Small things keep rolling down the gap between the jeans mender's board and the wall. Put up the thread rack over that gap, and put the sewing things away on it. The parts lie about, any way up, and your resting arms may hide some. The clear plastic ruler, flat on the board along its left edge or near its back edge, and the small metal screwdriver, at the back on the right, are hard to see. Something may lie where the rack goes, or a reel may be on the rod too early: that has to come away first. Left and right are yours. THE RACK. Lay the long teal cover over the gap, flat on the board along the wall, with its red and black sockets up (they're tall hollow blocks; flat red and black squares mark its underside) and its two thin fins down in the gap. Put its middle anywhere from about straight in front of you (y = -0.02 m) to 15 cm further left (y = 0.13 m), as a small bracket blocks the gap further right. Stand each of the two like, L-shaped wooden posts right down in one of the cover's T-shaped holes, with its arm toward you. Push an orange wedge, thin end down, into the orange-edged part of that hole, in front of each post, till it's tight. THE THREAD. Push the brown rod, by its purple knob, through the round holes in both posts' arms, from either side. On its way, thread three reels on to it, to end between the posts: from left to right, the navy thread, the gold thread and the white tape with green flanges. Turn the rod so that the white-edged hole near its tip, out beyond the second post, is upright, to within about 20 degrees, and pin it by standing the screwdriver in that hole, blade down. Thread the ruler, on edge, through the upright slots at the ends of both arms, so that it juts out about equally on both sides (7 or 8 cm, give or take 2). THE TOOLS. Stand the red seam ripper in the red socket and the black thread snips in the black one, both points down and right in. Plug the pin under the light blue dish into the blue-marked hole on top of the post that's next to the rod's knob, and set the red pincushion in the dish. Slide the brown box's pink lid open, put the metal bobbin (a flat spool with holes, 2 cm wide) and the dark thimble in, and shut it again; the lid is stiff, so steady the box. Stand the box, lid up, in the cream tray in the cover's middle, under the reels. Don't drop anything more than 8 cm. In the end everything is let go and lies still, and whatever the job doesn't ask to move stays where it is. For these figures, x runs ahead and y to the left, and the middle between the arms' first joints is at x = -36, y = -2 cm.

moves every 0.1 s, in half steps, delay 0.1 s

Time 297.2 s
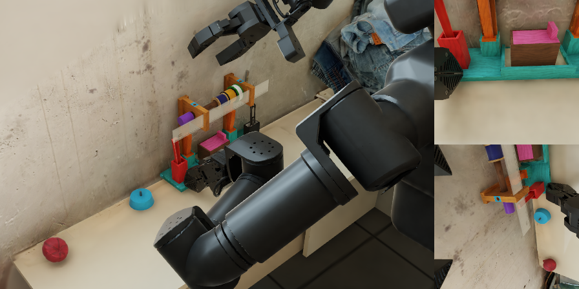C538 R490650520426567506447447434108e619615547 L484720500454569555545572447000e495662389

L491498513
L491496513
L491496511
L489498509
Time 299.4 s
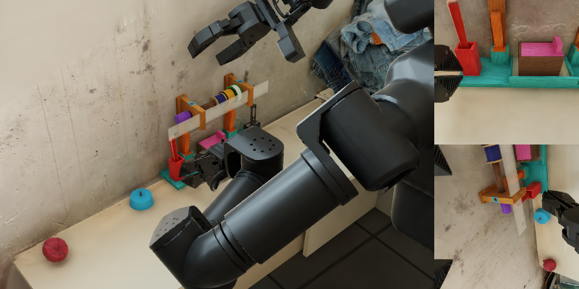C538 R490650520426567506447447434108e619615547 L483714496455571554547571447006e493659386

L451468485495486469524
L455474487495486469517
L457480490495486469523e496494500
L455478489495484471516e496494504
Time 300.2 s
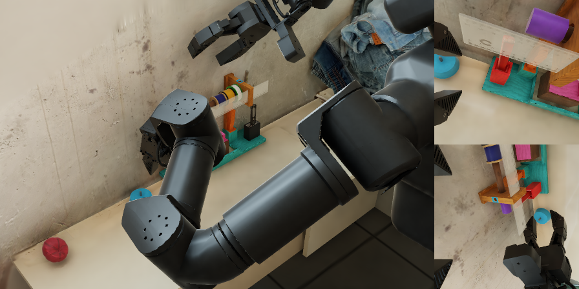C538 R490650520426567506447447434108e619615547 L469707489485591539582534454051e489652385

L459482490493484469506
L457480490493486469500
L459484492495488473500
L463488492496490480500
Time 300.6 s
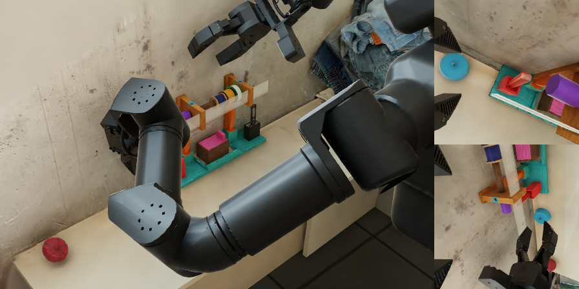C538 R490650520426567506447447434108e619615547 L461704487504594534592510463059e486649390

L473492493498492484500
L479494494497494486500
L490504497499498492500
L496512500
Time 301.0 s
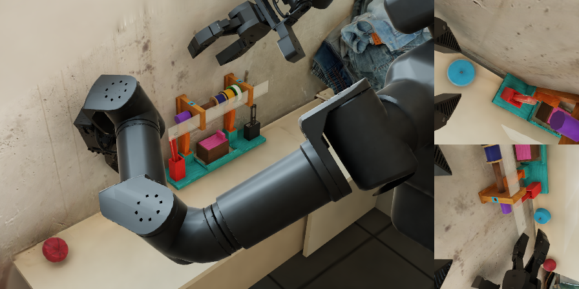C538 R490650520426567506447447434108e619615547 L456702486511594533594501466059e485648393

L502516502
L502518500
L502518500
L502514500
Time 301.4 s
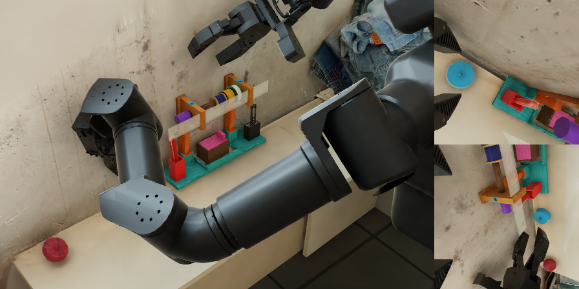C538 R490650520426567506447447434108e619615547 L456705487511594533594501466059e485648393

L502506498
L502502498
L504502498
L504502498
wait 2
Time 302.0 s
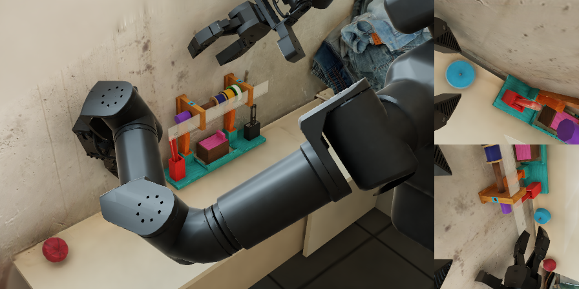C538 R490650520426567506447447434108e619615547 L456706487511594533594500466059e486649394

hold
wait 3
L500518502500498498481
L502534504500498498481
L504530502498500498485
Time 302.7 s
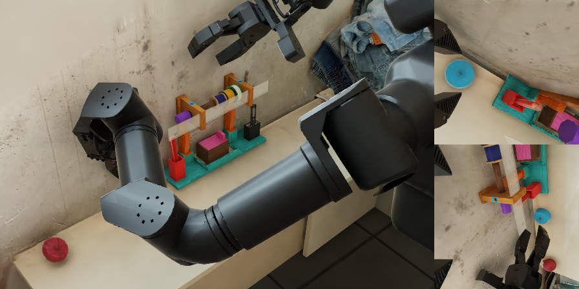C538 R490650520426567506447447434108e619615547 L456709487512594533594500467045e486650394

L504526502498500500484
L502526504500500500488
L504526504500500500492
L502522502
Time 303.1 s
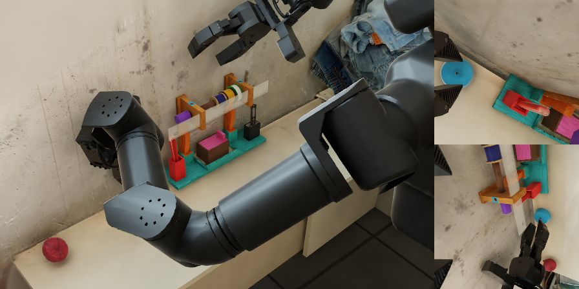C538 R490650520426567506447447434108e619615547 L457714487512594532594500467031e487652395

L502510502
L500510502
L500514502
L502518502
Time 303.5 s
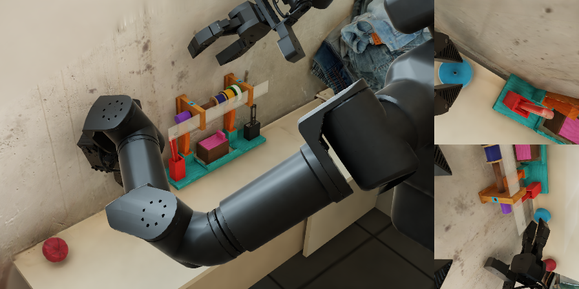C538 R490650520426567506447447434108e619615547 L457716488512594533594500467031e488653395

L502518502
L502514502
L500508500500500500469
L500504500500500500469
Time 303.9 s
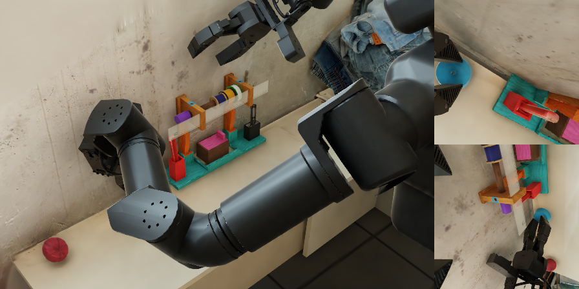C538 R490650520426567506447447434108e619615547 L457718488512594533594499467022e488654395

L500502500500500500478
hold
L498502502500500500495
L498502502500500500495
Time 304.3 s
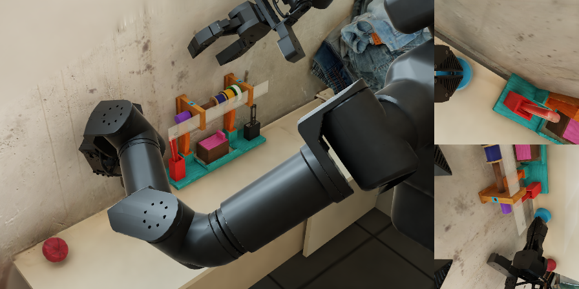C538 R490650520426567506447447434108e619615547 L457718488512594533594500467005e488654395

L500502500
hold
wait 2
R507514491492500501500 L502480500
R516526480481502504500 L502462498
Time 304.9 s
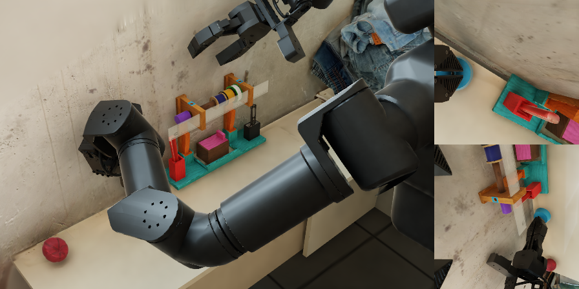C538 R490651520425566504448445435108e621617547 L458718488512594532594499467005e488653394

R523540470469502507492 L512440497512506501495
R526544464463502508492 L520428496524510504495
R518532482478502504494 L513456495516508504495
R518528482478502504493 L525472492520510502495
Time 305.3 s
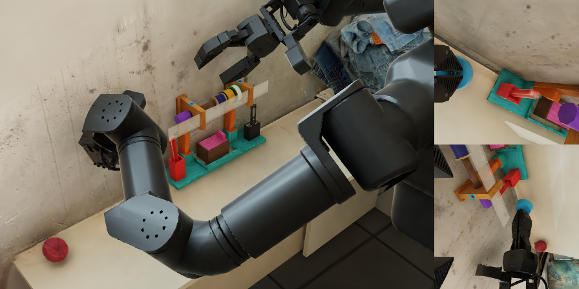C538 R494659514422563492450431448101e627625548 L460707487513590541593504463005e489652386

R517528476467502507495 L541474488532514501495
R523542474463504506494 L542472480536514504495
R522540476463504508495 L540474482536514504495
R523538472461502508493 L540474482536514504495
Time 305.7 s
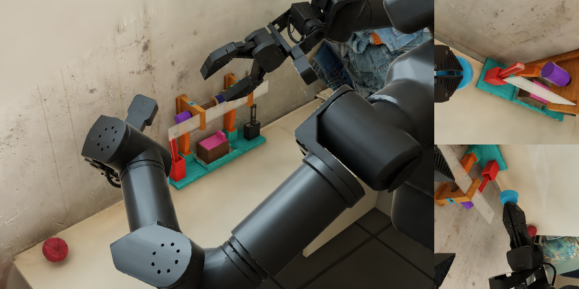C538 R497664509418553479454417468095e634632547 L469701486517578561588516456005e494653372

R522538476461502506495 L538478482534514503495
R522538476461502506494 L538478482534516503495
R520538480463504506500 L538478484536514502495
R520540480463504506495 L534480483536514502495
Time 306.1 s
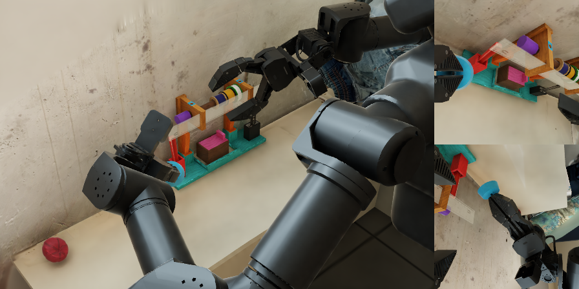C538 R500669503415542468459409489089e640639545 L476697484522562575583529452005e502656362

R520540478461504508500 L536480483536514504495
R522544478461504506500 L536478483534514503495
R522544476461502506500 L538478482534514501495
R522546476463502506500 L542474482536514502495
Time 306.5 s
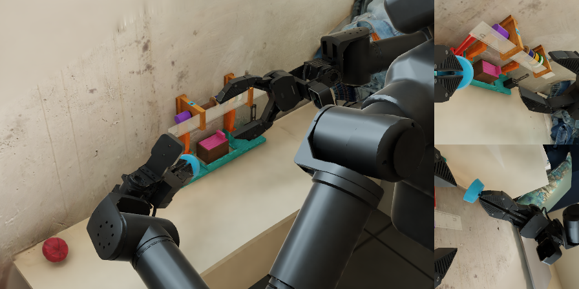C538 R504676498412523459467408519085e644647541 L486691481531538587576545453005e512662359

R523548474463504504500 L544474482534514501495
R516534480478502502500 L525484488520508502495
R512530481482500502500 L515492493512504501495
R508524481480502504500 L519488494510504501495
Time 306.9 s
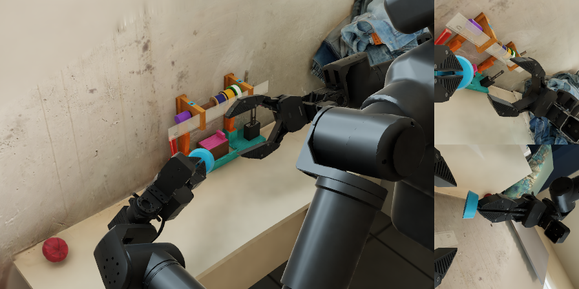C538 R507682494410512457471412537085e646654537 L492687478536523590572554457005e517667359

R510532479482502502500 L519490494510504501495
R510526481486500503500 L515490495508504501495
R505518488490500501500 L508494497
R497512492e497516488 L504496498
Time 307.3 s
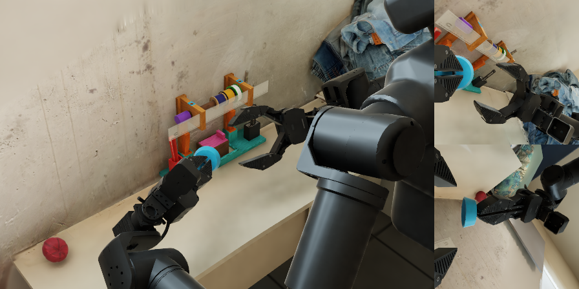C538 R509687490410506457473416546085e645657534 L495686477538519590572556458005e519668360

R493506491 Le506506505
R489502493 L500496500e505508507
R489504493 L498496502
R489506493498500500500
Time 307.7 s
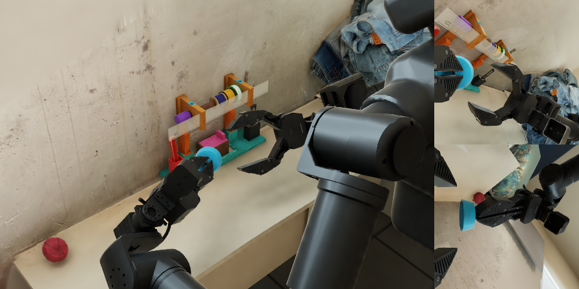C538 R507687488410505457472416547085e644659532 L496686477539519590572556458005e520669360

R491506493
R496502498
hold
R500502500
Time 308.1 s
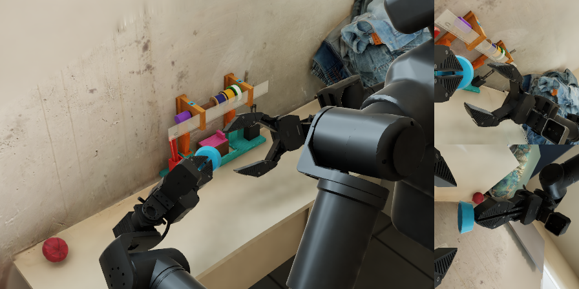C538 R506688487410505457473417548085e642660531 L495686477539519590571556458005e520669360

hold
R486504495
R473504489
R465504486
R467502489
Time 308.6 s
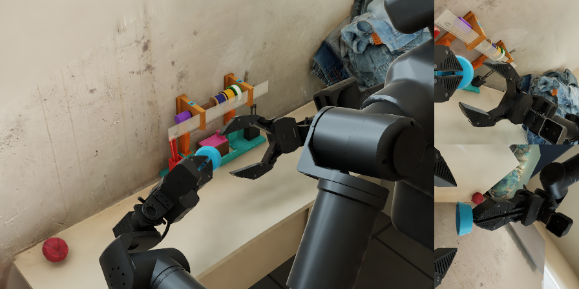C538 R502689485410505457472417548085e639661530 L495686477539519590571556458005e520669360

R475502491
R481500492
R482502494
R482500494
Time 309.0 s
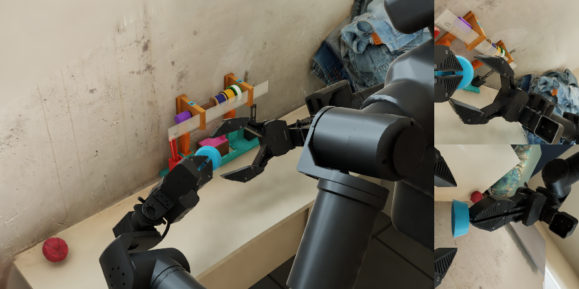C538 R497689484410505457472417548085e635663529 L495686477539519590571556458005e520669360

R488500495
R488500495
R486502495
R484500494
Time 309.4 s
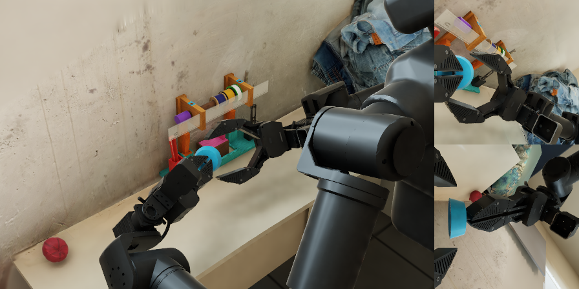C538 R495689482410505457472417548085e633663528 L495686477539519590571556458005e520669360

R488500497
R494500499500498500460
R498502500500500500460
R500500500500500500463
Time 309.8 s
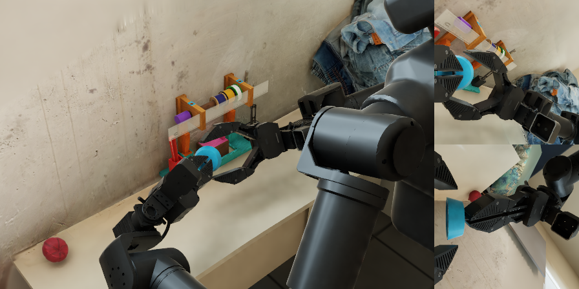C538 R493689482410505456472417548069e631663528 L495686477539519590571556458005e520669360

R500498498500500500481
R500498498502500500482
R500498498500500500482
hold
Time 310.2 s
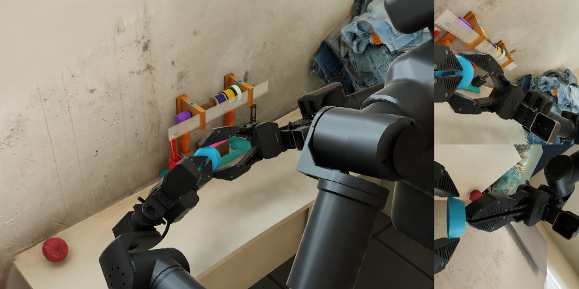C538 R493689482410505457472417548059e631663528 L495686477538519590571556458005e520669360

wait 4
L502500500502500500518
L502500500502500500518
L500500500500500500515
L498502500500500500506
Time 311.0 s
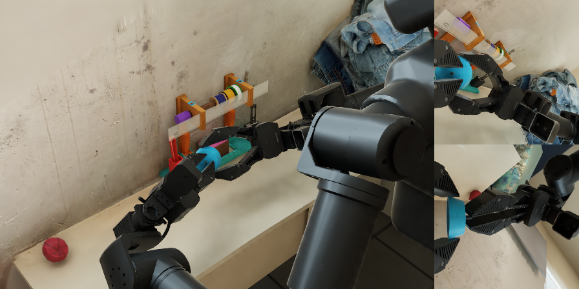C538 R493689482410505457472417548059e631663528 L495685477539518590571556458021e520669360

hold
hold
hold
hold
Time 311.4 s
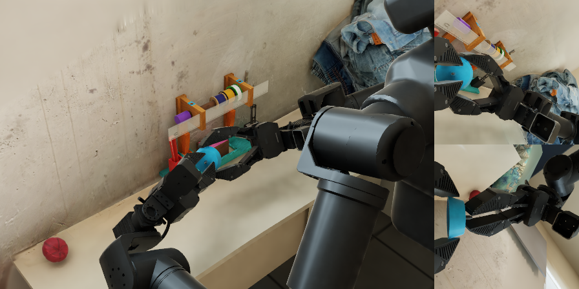C538 R493689482410505457472417548059e631663528 L495686477539518590571556458022e520669360

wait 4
R506486505514498501490 L494496481
R511470509526496503490 L485494464
R513458515534494505490 L475490447
R512458517536494506490 L470488437
R507472513524496504490 L478494458
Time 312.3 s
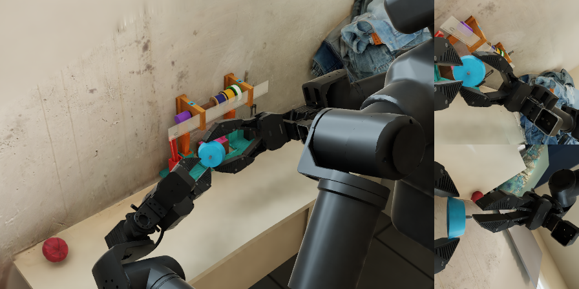C538 R496684483412513455472408529059e634658533 L492683468539517590571557458022e520667357

R505474511522498504490 L482496514498488504533
R507476511528496503490 L484490555497480506533
R507474511524496502490 L489482553499484506525
R505474513526496505490 L490484555499480508539
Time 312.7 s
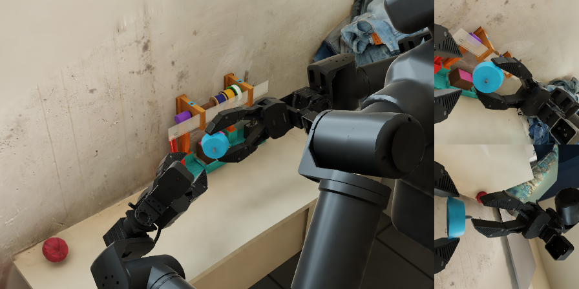C538 R497680484413518454473405515059e636654536 L488683473530520593573557464049e521667356

R507474513532496505490 L487484567499470510533
R505476513524498504490 L499484548501480508524
R505476511526498503490 L499486548501480508532
R507476513534496503490 L488490561499470510525
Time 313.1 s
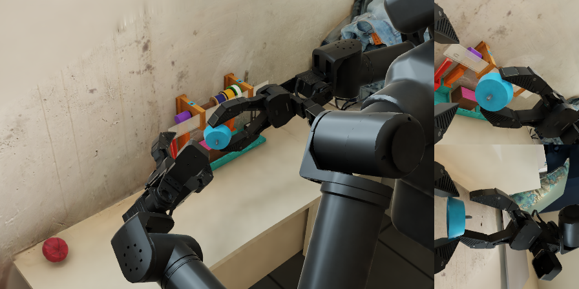C538 R499675486414525456475403494059e637649540 L484682485509524597575562478088e525669357

R505476509524496504490 L501484546499480506518
R505478511524496504490 L501482548501482506508
R507480511530496503490 L490486563499474510500
R503478510524498502490 L503484555501482506500
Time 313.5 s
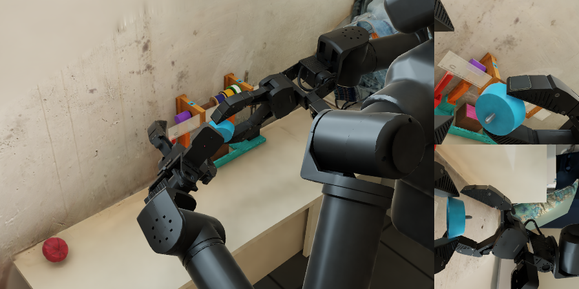C538 R501671488415532459478406474059e638644542 L482680497490525596574567490108e527673360

R503476512526496505490 L504482543502490504500
R502474516536494506490 L494490538500490504500
R498472522540494506490 L499488526502494502500
R494474523538494506490 L503492510
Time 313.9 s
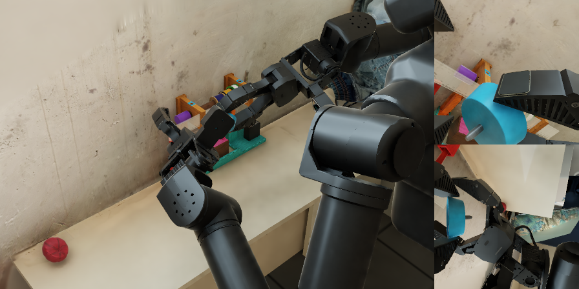C538 R501667490415538464482414453059e637639545 L482678504483525595573568495108e527676365

R489480529538494504490
R487482529540494504490 L500496500
R481484530540494506490
R481486530540494506490
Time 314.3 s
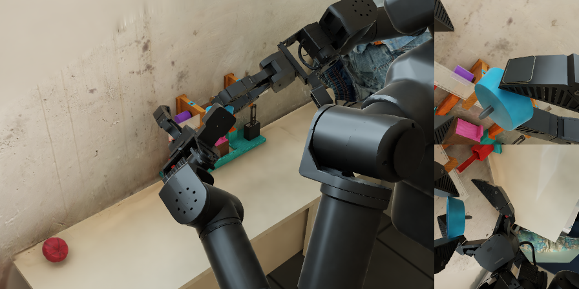C538 R499664495415545471487430430059e634632547 L482678504483524595573568495108e527676366

R481488532540496504490
R479488530538496504490
R477488530538494506490
R477490532538494506490
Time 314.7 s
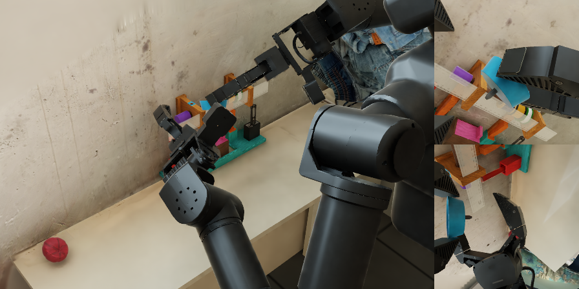C538 R496662501415549480492451413059e629626548 L482678504483524596573568496108e527676366

R477492534540494504490
R474492536540494504490
R472492537540494504490
R472496539538496504490
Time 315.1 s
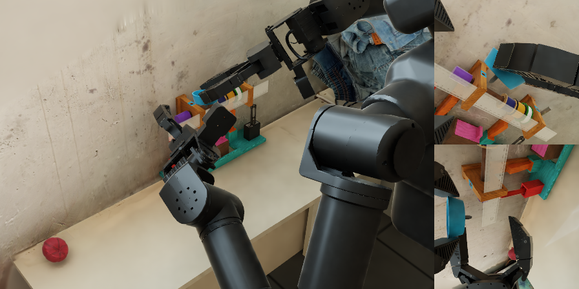C538 R491661507414551490498477403059e624621548 L482678504483524596573569496108e527676366

R474500536534496505490e478490496
R479504532526496505490
R481506526518498502490
R486504521514500501490
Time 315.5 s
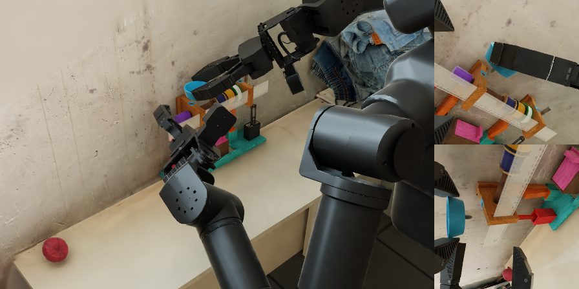C538 R487662513413550498501496400059e621619547 L482678504483524596573568496108e527676366

R488504515508500501490
R491508511
R491510513
R493510511
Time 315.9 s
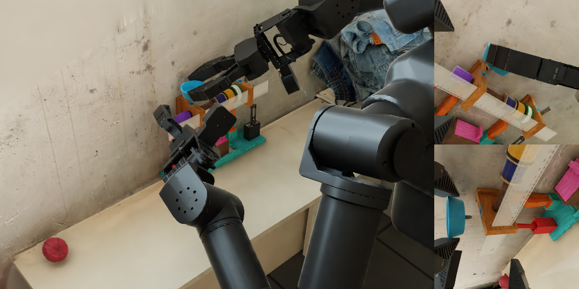C538 R485663515413550499501500400059e619619547 L482678504483524596573568496108e527676366

R493510513
R493510509
R495504508
R496502504
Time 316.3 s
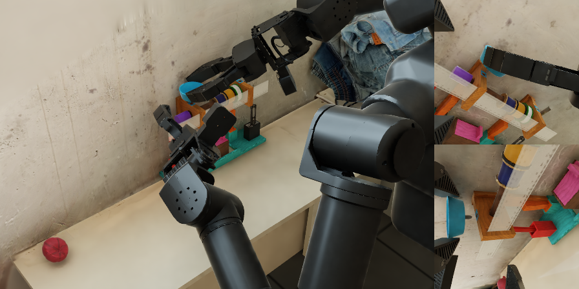C538 R485665516413550499501500400059e619619547 L482678504483524596573568496108e527676366

R496500504
R498498504
R498498504
R498498504
R498498504
